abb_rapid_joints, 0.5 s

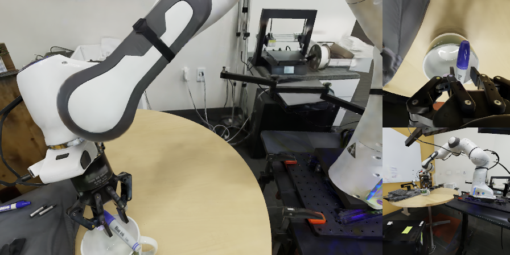R joints -8 45 23 -91 -2 121 -130, 618 174 107, -25 21 -95, -63 -77 -1, 37. Camera 452 472 568, 2 -82 -57, -100 -2 0
MoveAbsJ [-8.2,45.1,23.0,-91.4,-2.2,120.8,-130.1], vmax, fine, tool0;
g_MoveTo 36.8;

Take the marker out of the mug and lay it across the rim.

MoveAbsJ [-9.6,37.2,25.1,-90.1,-0.1,111.5,-129.5], vmax, fine, tool0;
g_MoveTo 37.2;
